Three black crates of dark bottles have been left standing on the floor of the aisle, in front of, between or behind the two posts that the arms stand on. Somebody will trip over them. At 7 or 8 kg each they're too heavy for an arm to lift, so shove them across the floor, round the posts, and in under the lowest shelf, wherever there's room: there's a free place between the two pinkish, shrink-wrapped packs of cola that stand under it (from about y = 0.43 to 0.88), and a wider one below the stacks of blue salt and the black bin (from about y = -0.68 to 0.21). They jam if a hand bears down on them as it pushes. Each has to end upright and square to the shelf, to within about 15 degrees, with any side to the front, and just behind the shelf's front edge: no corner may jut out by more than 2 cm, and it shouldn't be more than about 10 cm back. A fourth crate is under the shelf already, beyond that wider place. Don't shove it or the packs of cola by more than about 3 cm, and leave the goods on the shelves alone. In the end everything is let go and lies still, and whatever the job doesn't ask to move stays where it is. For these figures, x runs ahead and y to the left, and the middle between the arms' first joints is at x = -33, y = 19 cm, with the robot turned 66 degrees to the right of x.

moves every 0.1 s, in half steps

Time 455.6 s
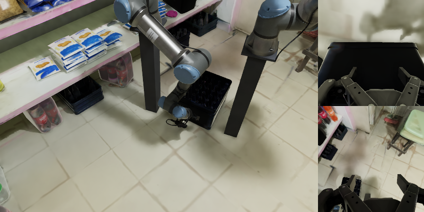C549 R671591593517590540593499463088 L550846530534577554415500553088

L510492516500498498500
L508490515
L510490516
L507490517
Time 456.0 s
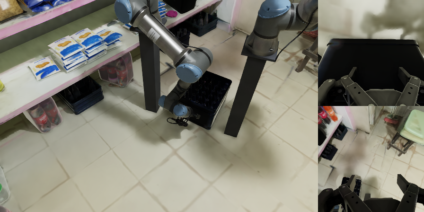C549 R671591593517590540593499463088 L551845532534577554415500553088

L500500500500500500500
L500500500
L489512478
L497508483
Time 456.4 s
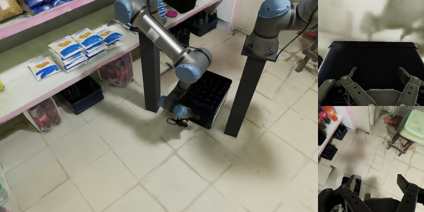C549 R671591593517590540593499463088 L551845531534577554415500553088

L497502493
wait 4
L503496505
L508494511502500498500
L510492516
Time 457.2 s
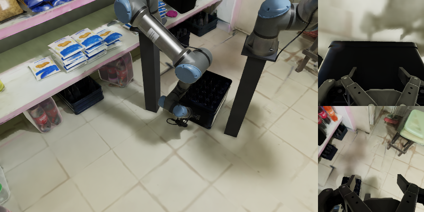C549 R671591593517590540593499463088 L551845532534577555415500553088

L510492514
L508492515500498502500
L508492515
L510490516
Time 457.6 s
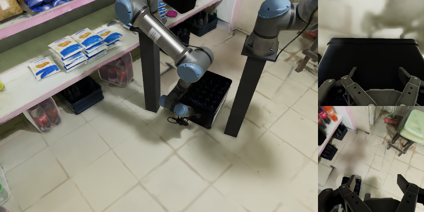C549 R671591593517590540593499463088 L552844533534577555415500553088

L500500500
L500500500
L490508484
L497504493
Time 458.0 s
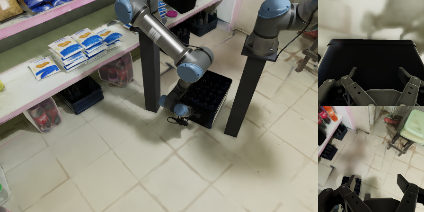C549 R671591593517590540593499463088 L551844533533577555415500552088

L500500498
L506494511
L510492514
L510490516
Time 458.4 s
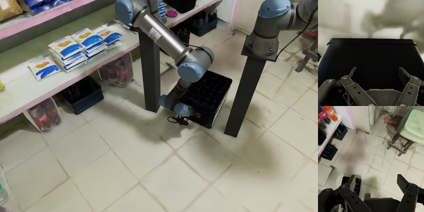C549 R671591593517590540593499463088 L552843534533577555415500552088

L510490514
L510490516
L511488518
L513488520
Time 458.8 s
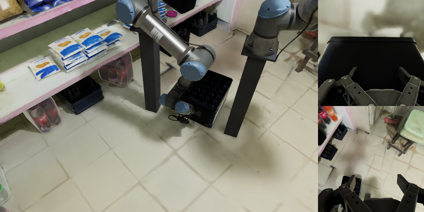C549 R671591593517590540593499463088 L553842536533577555415500552088

L508492513
L500500500
L500500500
L493504491
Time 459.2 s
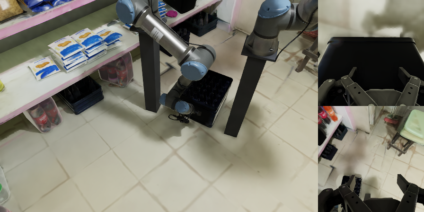C549 R671591593517590540593499463088 L553842536533577555415500552088

L492508487
L495506491
L500514490
L507522493
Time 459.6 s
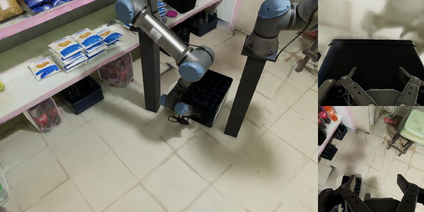C549 R671591593517590540593499463088 L553843534533577555415500552088

L510530489
L507526491
L506512501
L507500509
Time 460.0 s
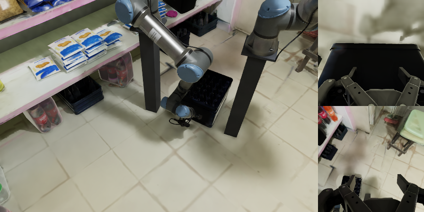C549 R671591593517590540593499463088 L555847533533577555415500552088

L508492515
L508492515
L508490515500498502500
L510490514
